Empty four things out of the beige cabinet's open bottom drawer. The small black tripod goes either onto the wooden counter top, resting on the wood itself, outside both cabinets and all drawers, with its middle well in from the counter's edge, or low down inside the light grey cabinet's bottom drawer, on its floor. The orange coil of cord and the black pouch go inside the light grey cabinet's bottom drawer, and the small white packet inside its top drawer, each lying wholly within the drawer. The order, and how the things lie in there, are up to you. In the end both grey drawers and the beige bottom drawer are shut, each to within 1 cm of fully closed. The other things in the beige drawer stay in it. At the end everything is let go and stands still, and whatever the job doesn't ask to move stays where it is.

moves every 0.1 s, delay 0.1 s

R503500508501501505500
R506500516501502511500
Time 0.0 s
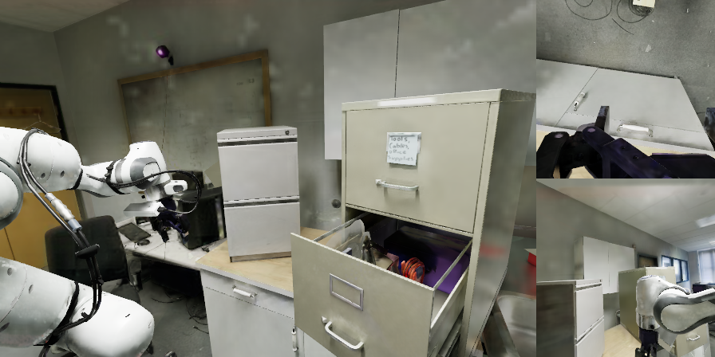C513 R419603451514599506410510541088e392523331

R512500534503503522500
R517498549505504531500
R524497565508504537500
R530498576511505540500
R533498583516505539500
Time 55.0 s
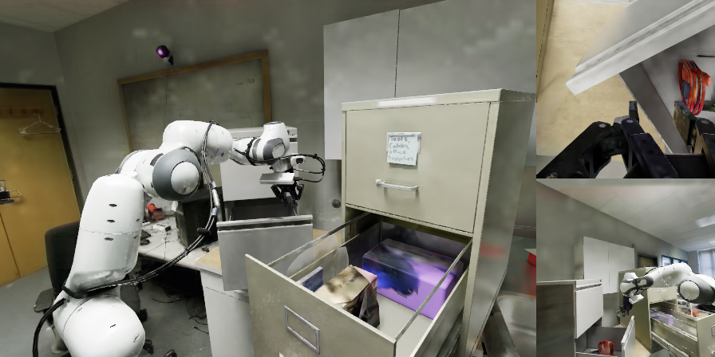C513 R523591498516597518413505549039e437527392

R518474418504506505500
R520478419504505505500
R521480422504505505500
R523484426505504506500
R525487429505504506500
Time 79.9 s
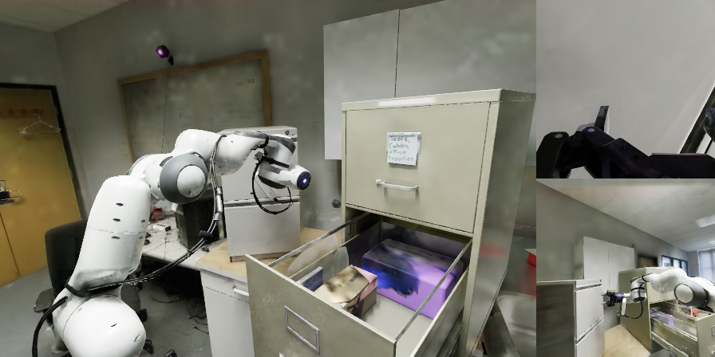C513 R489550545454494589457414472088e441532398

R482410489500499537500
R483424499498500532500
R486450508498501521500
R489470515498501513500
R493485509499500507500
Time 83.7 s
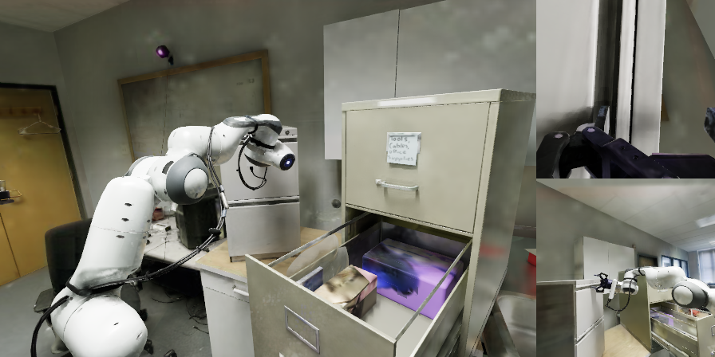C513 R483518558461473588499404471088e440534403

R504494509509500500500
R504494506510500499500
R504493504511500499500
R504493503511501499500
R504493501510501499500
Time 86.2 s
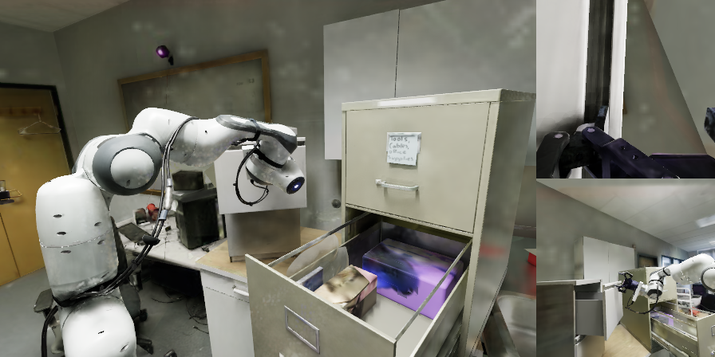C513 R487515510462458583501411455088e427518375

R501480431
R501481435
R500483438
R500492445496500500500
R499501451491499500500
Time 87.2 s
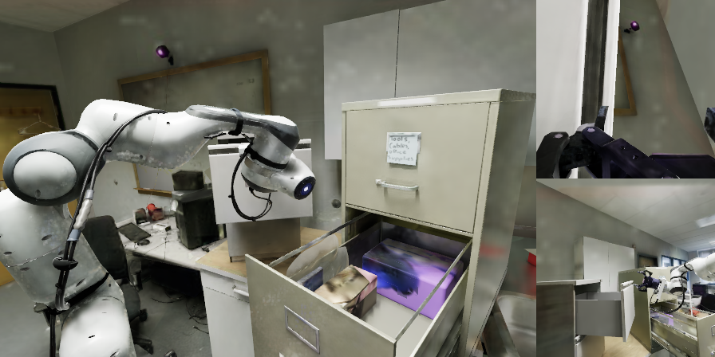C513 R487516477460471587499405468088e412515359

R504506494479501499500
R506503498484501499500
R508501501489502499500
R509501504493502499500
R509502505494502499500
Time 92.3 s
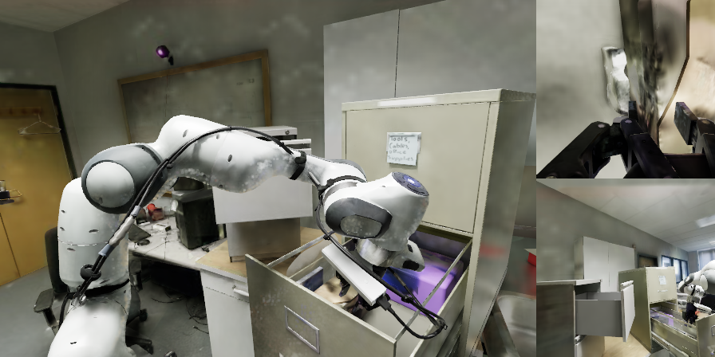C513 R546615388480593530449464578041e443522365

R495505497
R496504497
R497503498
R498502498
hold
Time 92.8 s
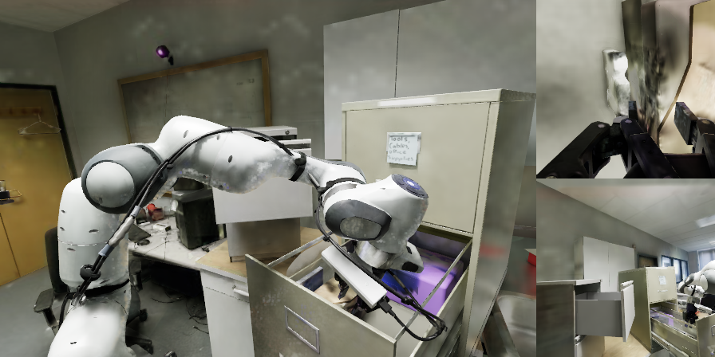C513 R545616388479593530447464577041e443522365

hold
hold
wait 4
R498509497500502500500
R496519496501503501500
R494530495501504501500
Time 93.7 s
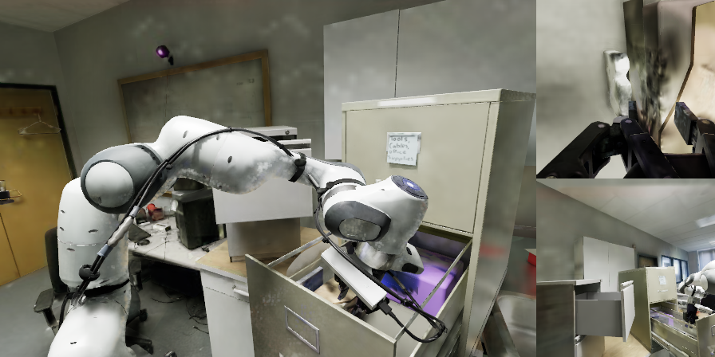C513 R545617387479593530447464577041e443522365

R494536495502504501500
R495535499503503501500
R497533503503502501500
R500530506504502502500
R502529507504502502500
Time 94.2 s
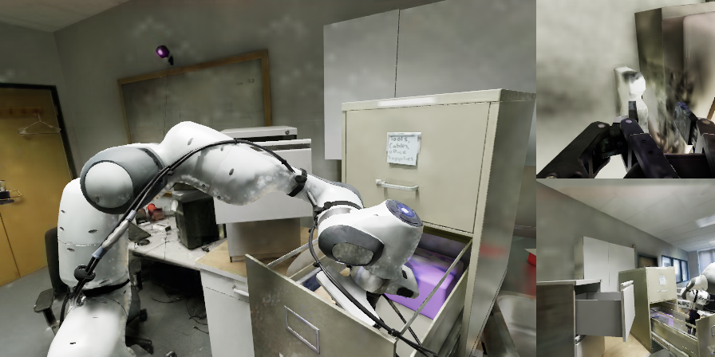C513 R542628384479593530450464579041e444523365

R504527508505501502500
R505525507505501502500
R505522507506501502500
R505521507506501503500
R506520506505501502500
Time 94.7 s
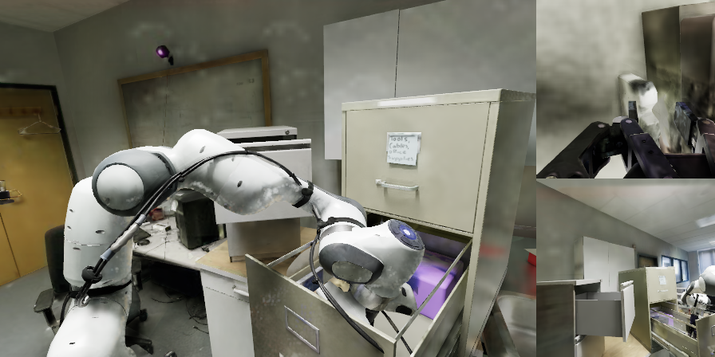C513 R541637385477592533451460577041e447524366

R506520505504501501500
R508520504501501499500
R509520503499501498500
R509519503498501498500
R508518503497501498500
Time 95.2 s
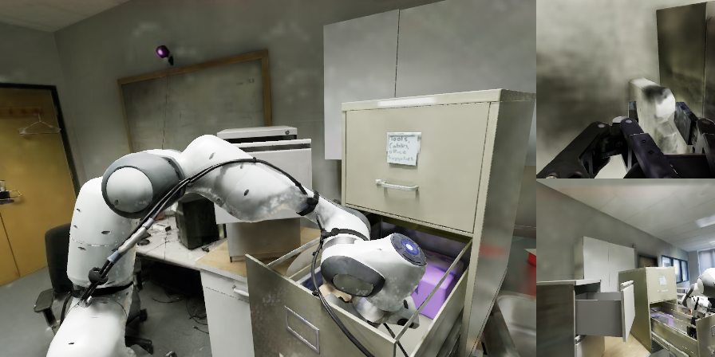C513 R542642384478592533451460578041e450526366

R507513503497501498493
R505509504498500499493
R504506504499500500491
R503504504
R503504504499500501467
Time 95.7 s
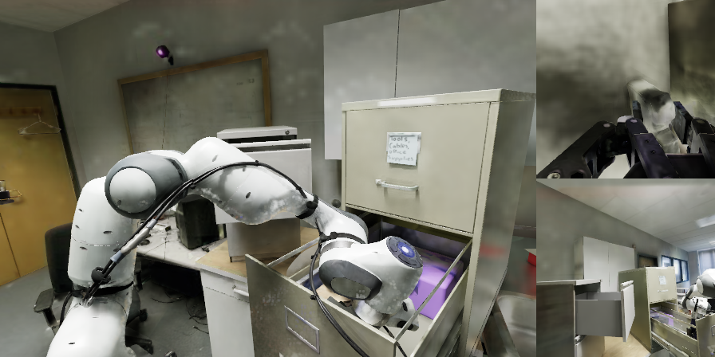C513 R543645384480593532450463578032e450526367

R503504504499500501471
R503504504499500501472
R502504503499500501481
R503504503499501501486
R503504502499501501486
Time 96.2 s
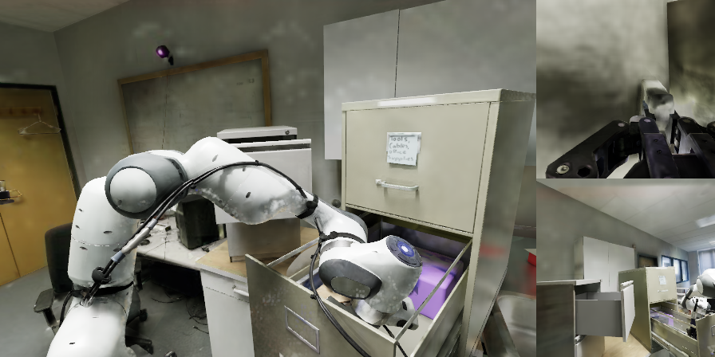C513 R543645384480593532450463578015e451526367

R503504501499501501486
R502504500
R501504500
R500504499
R500503499
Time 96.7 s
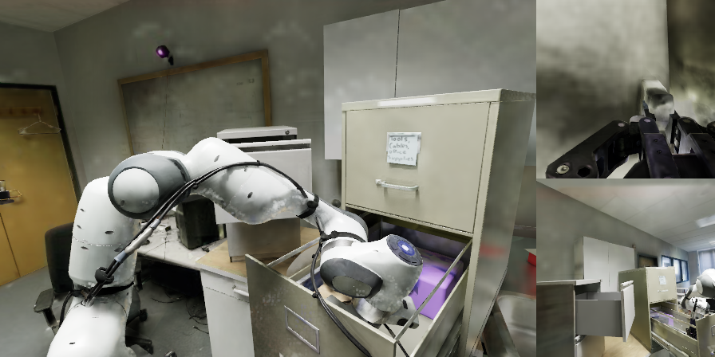C513 R544645385480593531450463579015e451527367

R500493498498500500490
R500483498497500499490
R499472497496500498490
R499461498496501497490
R497445497496501496490
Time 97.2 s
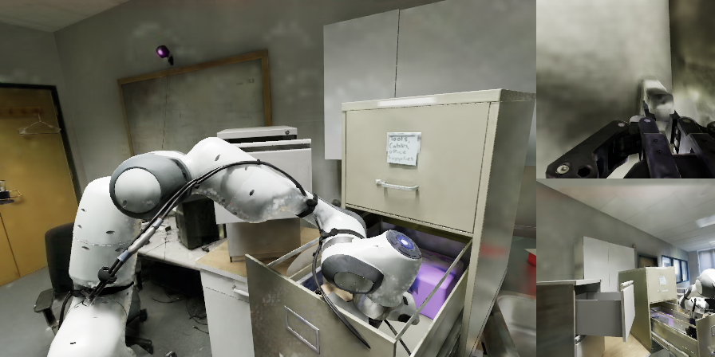C513 R545644385481594527450467580015e450526368

R494431497496501496490
R490420496496500496490
R488415495497500496490
R487425495498500497490
R487437494499501498490
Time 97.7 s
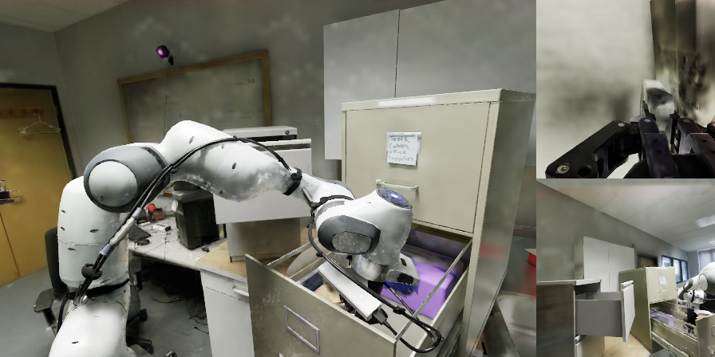C513 R547624384486597520448476582015e442522366

R488458495
R489475496
R489485496
R490489497
R490489497
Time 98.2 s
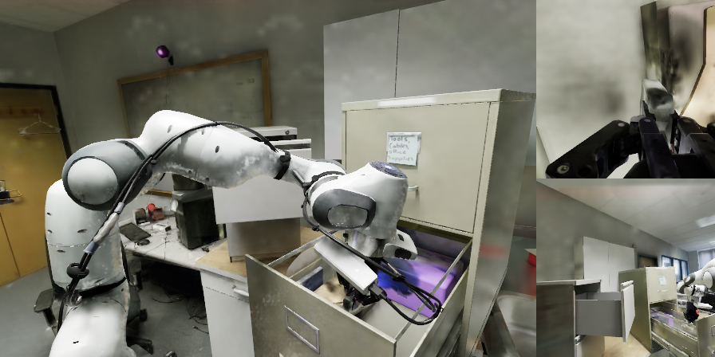C513 R546614384488598518449478583015e437520364

R490489497
R491489497
R493490498
R495493499
R497498500
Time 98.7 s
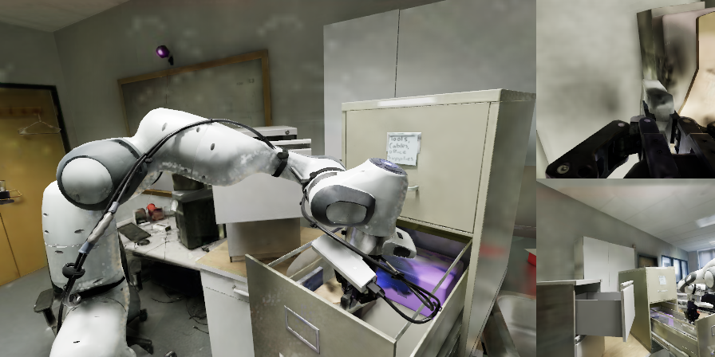C513 R544611383487597519449477583015e436519363

R498502501
R499504501
R499504501
R500503500
R502502500
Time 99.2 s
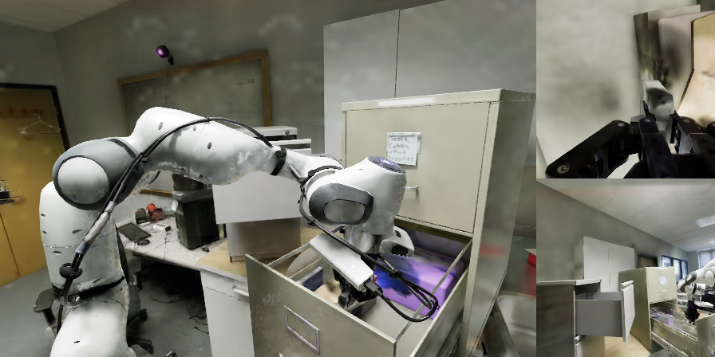C513 R543611383487597520449476583015e435519363

R502501500
R503500500
R503500500
R503500500
R503500500
R502500500
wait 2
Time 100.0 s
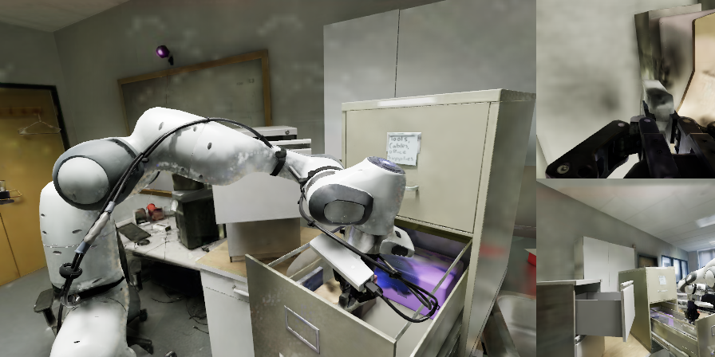C513 R543611383487597520449477583015e434519363

hold
R497487508498496494490
R494473516497492488490
R487450530496485480490
R479432542497481474490
R472421548499477472490
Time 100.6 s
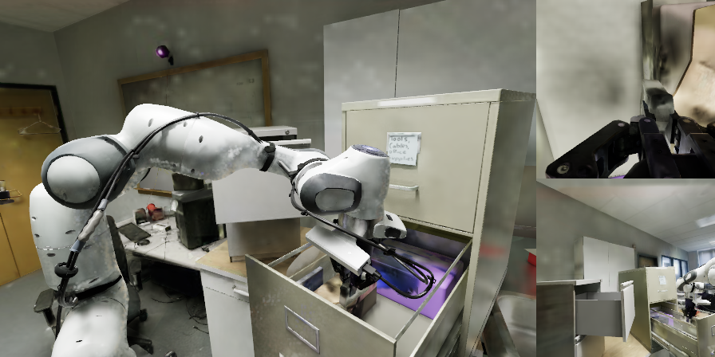C513 R545604388498599515440487579015e429518361

R468418550501475472490
R467420549504473475490
R469424549506472477490
R471427550509471481490
R473429554511469484490
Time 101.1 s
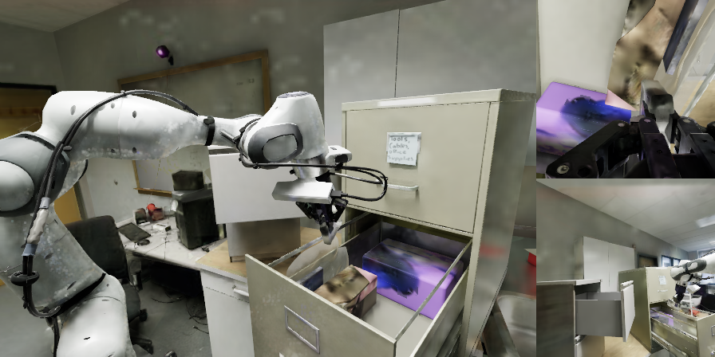C513 R536572408525594523417509556015e407516353

R474430559512468488490
R477429563513467490490
R479428566512468493490
R479429568511468495490
R479430571508469495490
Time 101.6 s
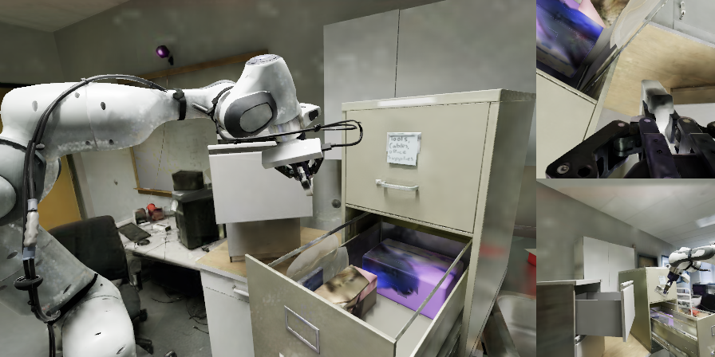C513 R526546429528584546405519523015e403517347

R481431574506471495490
R482435578502473494490
R483437581500474493490
R483443584496476491490
R481448586494477489490
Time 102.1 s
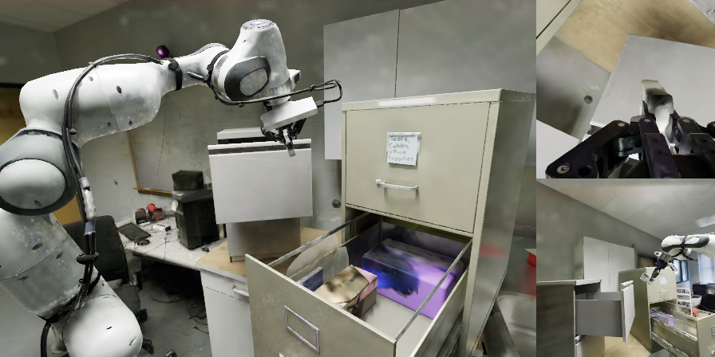C513 R516522454519579559404528493015e411516354

R480459586492479487490
R479469584490481485490
R479485579488483483490
R478495575487484482490
R477511572485485481490
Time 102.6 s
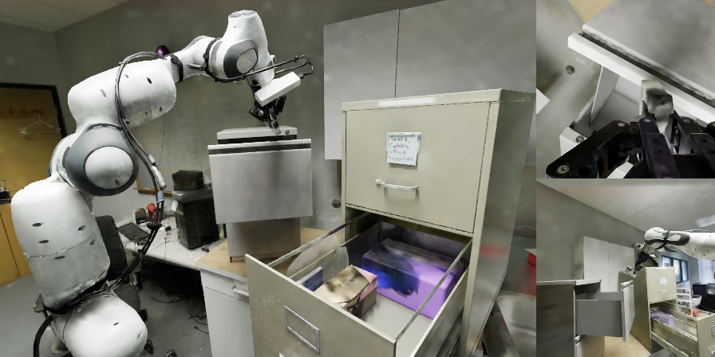C513 R504509486520580556417545466015e421517371

R476523569483486480490
R476541564480490481490
R477553561479494481490
R483564553478500484490
R487571547478506487490
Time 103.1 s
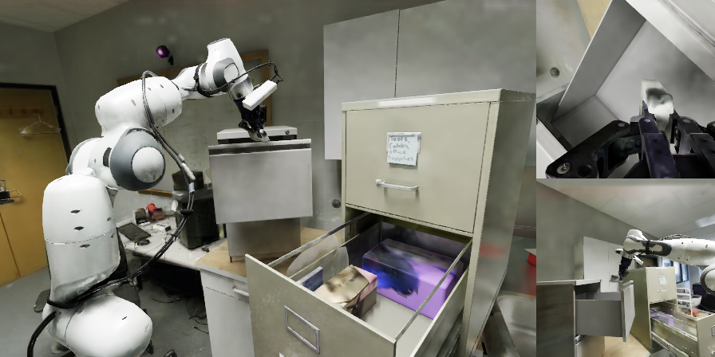C513 R493524508535586538435552444015e423521386

R492572536479510490490
R496571527480513493490
R499561519483514495490
R501552514485514496490
R502547510487514497490
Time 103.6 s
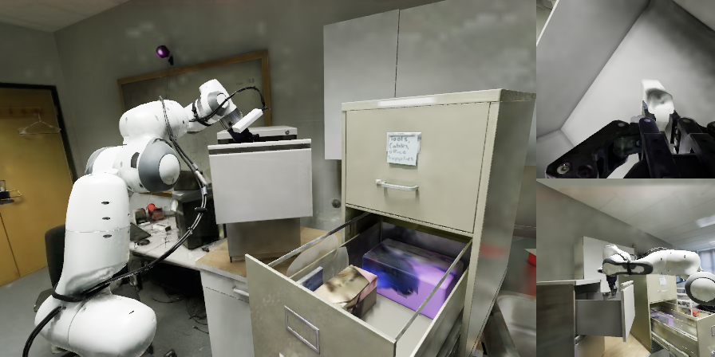C513 R490548517547587514435545439015e423527399

R502546509488514498490
R502548508489514498490
R503549508489513498490
R503550507490512498490
R503549506492511498490
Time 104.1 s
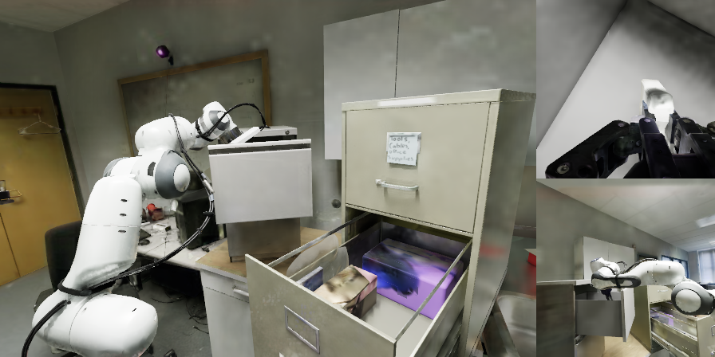C513 R489566520551586495429539441015e424535411

R503543504494509499490
R503537501496507499490
R502526499498505499490
R502519497499504499490
R501512497499503500523
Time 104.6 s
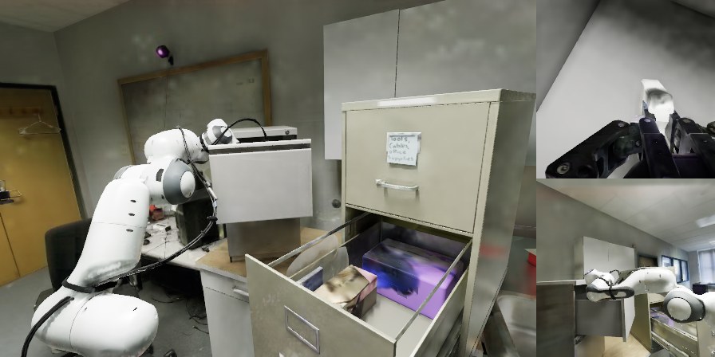C513 R490581521551585486425536444015e424540417

R502507498500503500523
R502505498500502500523
R502505498500502500514
R502505498500502500505
R502505498
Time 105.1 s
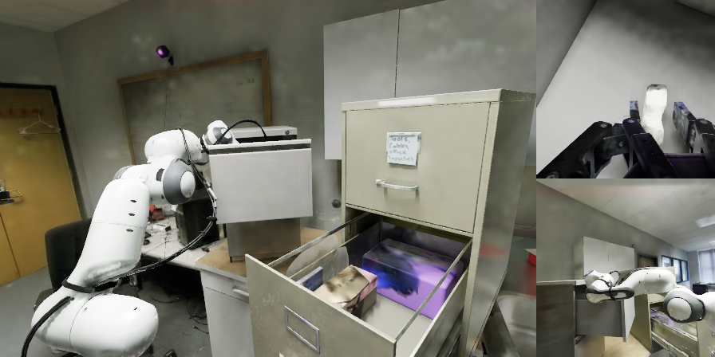C513 R490582521551585485425536444038e424540417

R501505498
R500504499
R500502500
hold
hold
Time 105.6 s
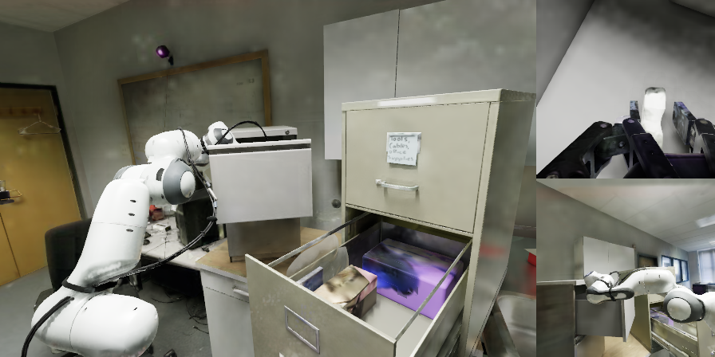C513 R490583521551584484424536445038e424540417

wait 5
R499489501
R499477501
R499464500501499500463
R498455498500499500463
R496451496501496499466
R494449495503494499476
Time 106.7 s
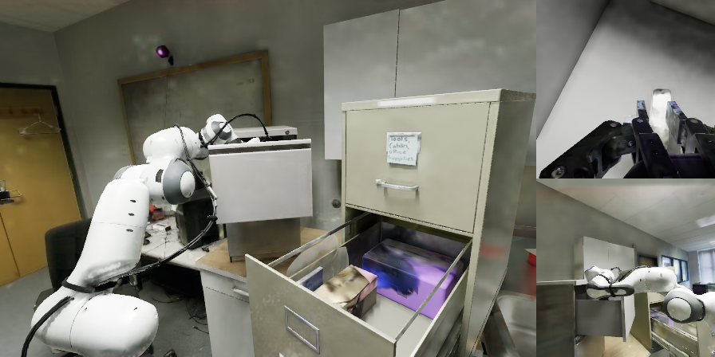C513 R490573521552584487425539447020e424540417

R492448492505492498485
R491445488506490497494
R489443485508488496500
R488445482509488496500
R485442477511487496500
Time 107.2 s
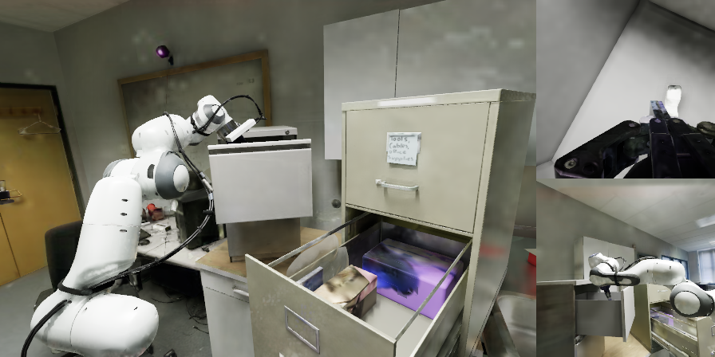C513 R488554521555583501430547446000e422534410

R483438473513487497500
R482433467516491501500
R482430461519494506500
R487435453521502515500
R493441447521509522500
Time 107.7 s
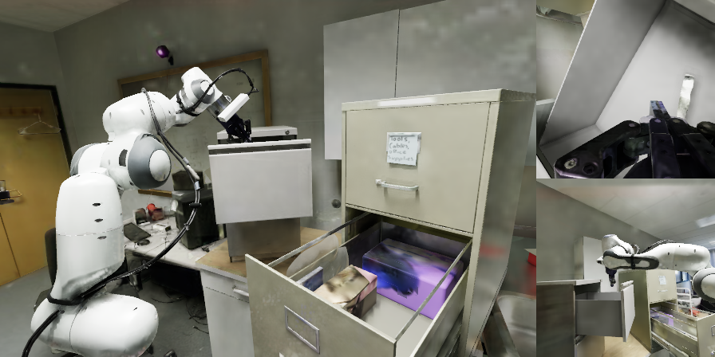C513 R484527514555580524435559452000e419522392

R500456435521511526500
R505469426520511528500
R507492417518508527500
R507511411517506527500
R505540417515506529500
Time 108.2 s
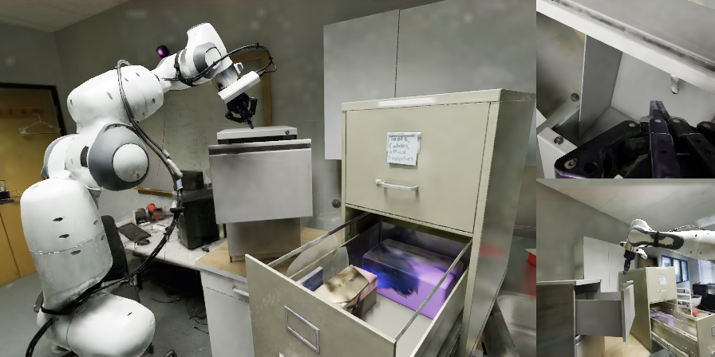C513 R488510490533585542414545477000e418517372

R504563425514506531500
R501575445515505531500
R498577461516504529500
R493564491515503523500
R489549513513501517500
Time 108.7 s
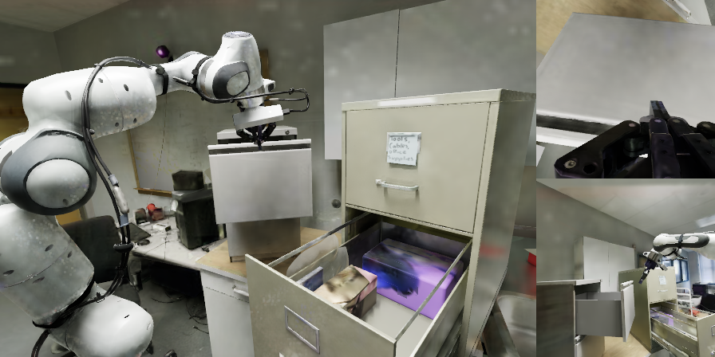C513 R494529467506583556401511494000e413516350

R486529527509499509500
R486514533506498504500
R488504530504497501500
R491499527502497500500
R493498525
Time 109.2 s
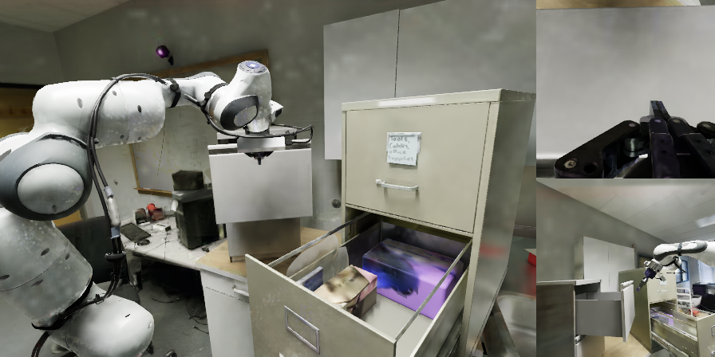C513 R492540475497577564400499497000e413516348

R495496525
R496495526501498499500
R496495527
R496495527
R495495527
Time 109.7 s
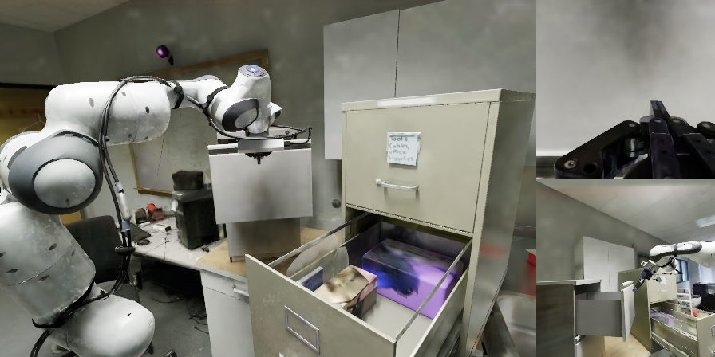C513 R492540480497576565400499496000e414516351

R495494531502499500500
R495494535
R495495542503499500500
R495495550504499499500
R495495564505499499500
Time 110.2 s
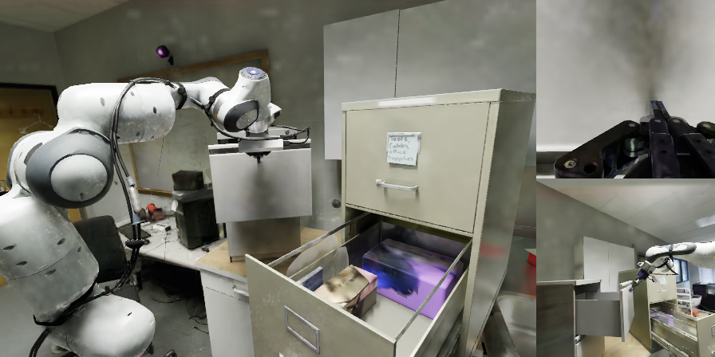C513 R491540487496575566400499496000e416516356

R494495575506499499500
R494494582507499500500
R494494586507500500500
R495494587507500500500
R495494586507500499500
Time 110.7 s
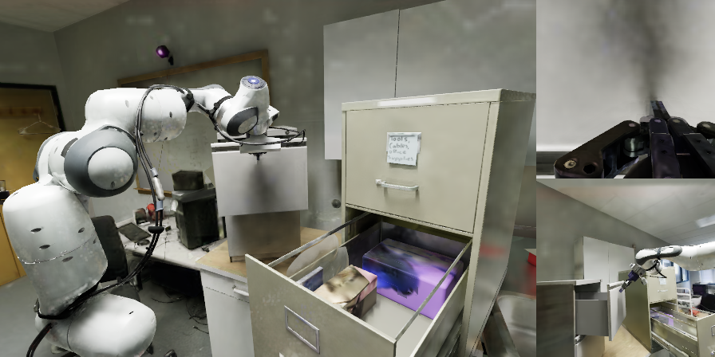C513 R490540508496571570400499496000e420517369

R496493583507499499500
R497493579507499499500
R497493574506499500500
R498493571506500500500
R498493564506500500500
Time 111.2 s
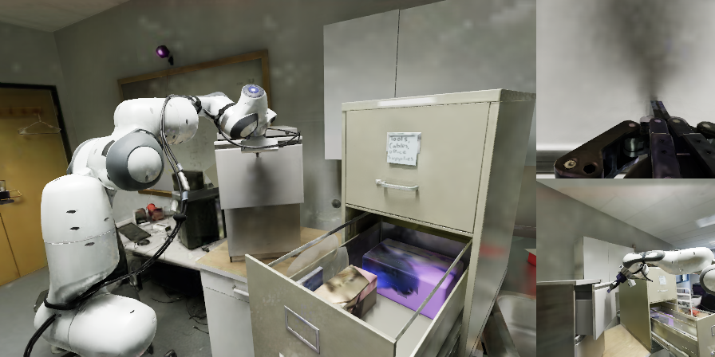C513 R488541528496567574400499495000e424520383

R498493560506500499500
R498493553505500499500
R498493547505500500500
R498493543505499500500
R498493541505499500500
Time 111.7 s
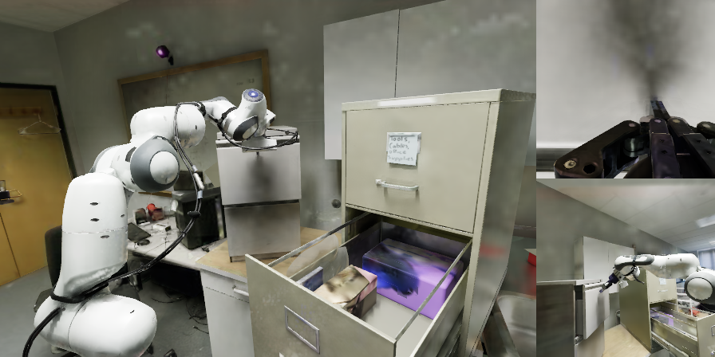C513 R488541542496565576400499496000e427525395

R498493537504499500500
R498494534504499500500
R497494530504499501500
R497494527504499501500
R497494525503499501500
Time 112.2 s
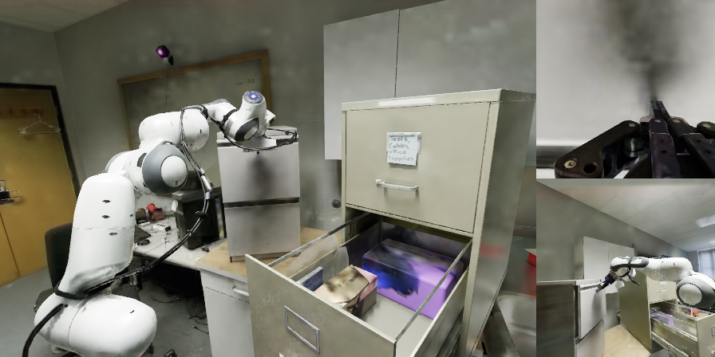C513 R488540550497563577400500496000e428529401

R497494524503499501500
R497495524503499501500
R497495523503499501500
R497495519503499501500
R497495516
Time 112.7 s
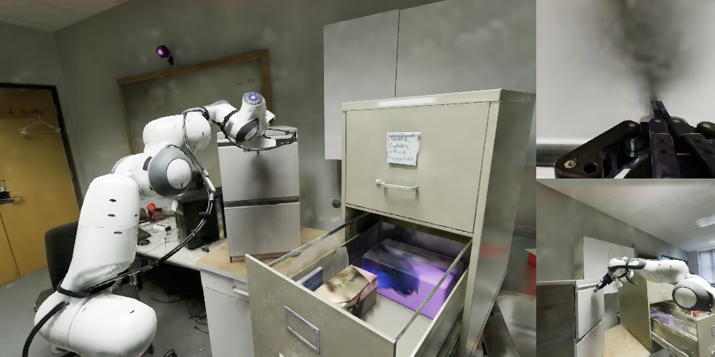C513 R488540554497562578400500496000e429531405

R497495513
R497495512
R497496511
R497496510
R498496508
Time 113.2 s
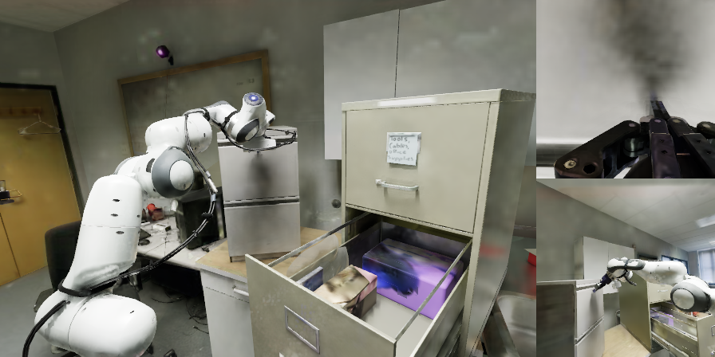C513 R488540556497561579400500496000e430533406

R498496505
R497496505
R497497505
R497497505
R497497505
R497497505
R497497505
R497497505
R497497505
R497497505
R498497492
R498497480
R500498456
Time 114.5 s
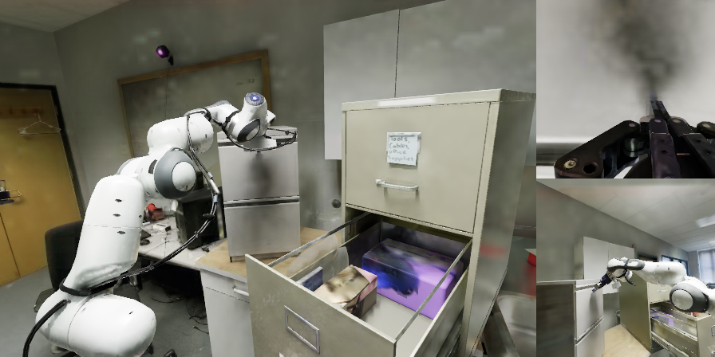C513 R488539556496561579400499496000e431533406

R500501433500498500500
R502507406499493502500
R503512387500490504500
R502519375500487505500
R499524371500486506500
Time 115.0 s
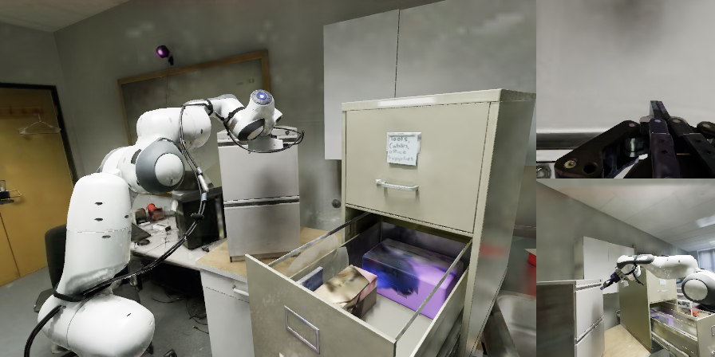C513 R494536539493557582400497494000e428525393

R495528371501486506500
R493529374502487506500
R492530377503490504500
R490530379503492503500
R487529381504495502500
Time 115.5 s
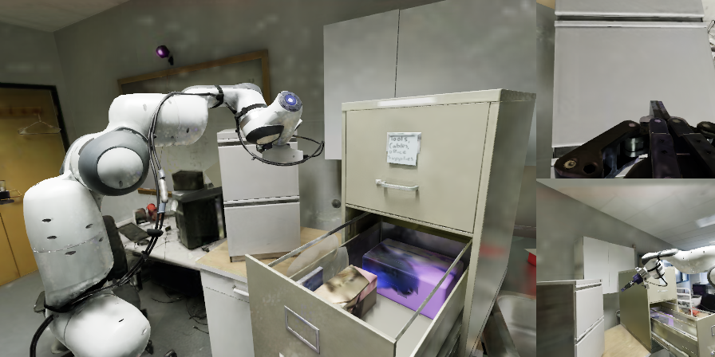C513 R502541500481555582402491483000e423517370

R485529383505496501500
R482529384505499500500
R480530384505502498500
R477532385503504497500
R474533386501506495500
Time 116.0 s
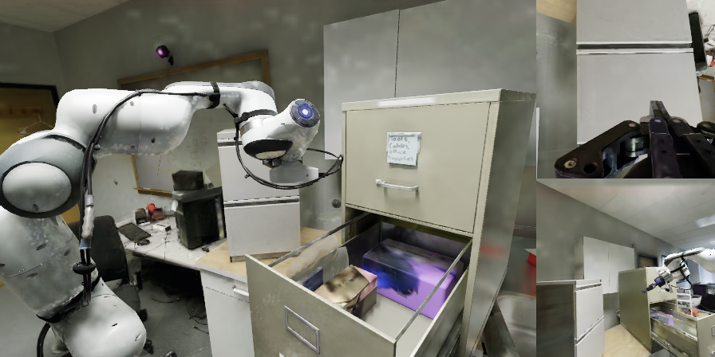C513 R509546459487550585401494489000e410517348

R472534388499509494500
R472534390498511493500
R472535393496514492500
R472537396494515492500
R472538399490518493500
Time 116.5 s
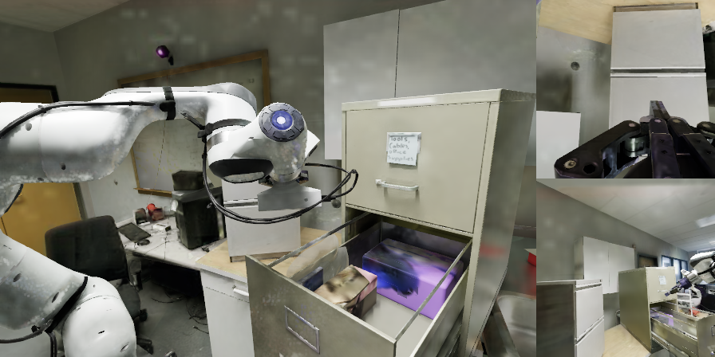C513 R511550422506553584400502506000e392522333

R472539402488520495500
R474541404485521497500
R475542407483522498500
R478547411481522502500
R481550413480523505500
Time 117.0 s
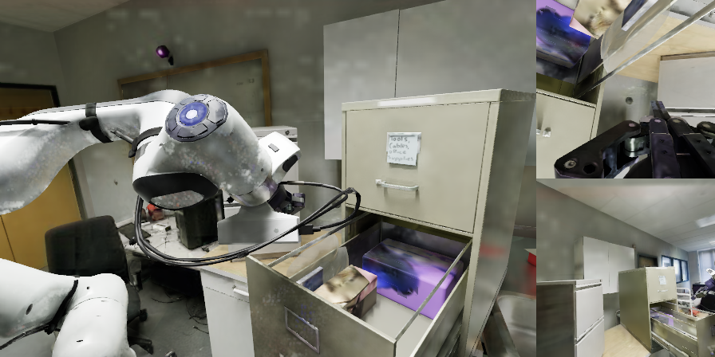C513 R509556383533565568407512533000e370531333

R484555419480521510500
R487558422480520515500
R491563426480518521500
R495567427481518526500
R503567436483516529500
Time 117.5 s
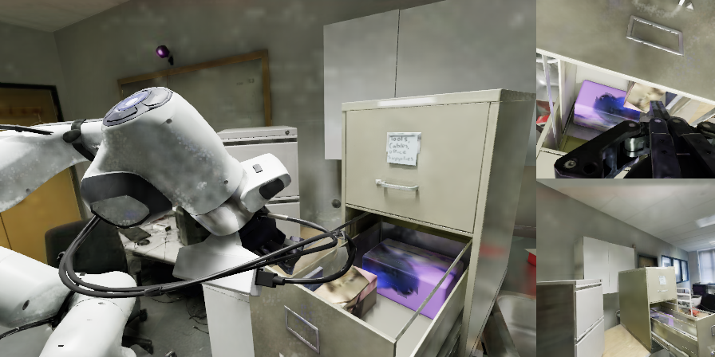C513 R509568349542582539419515558000e365531344

R511565443484515531500
R518555467488511528500
R523545487491507524500
R518532502495503517500
R510522509497500512500
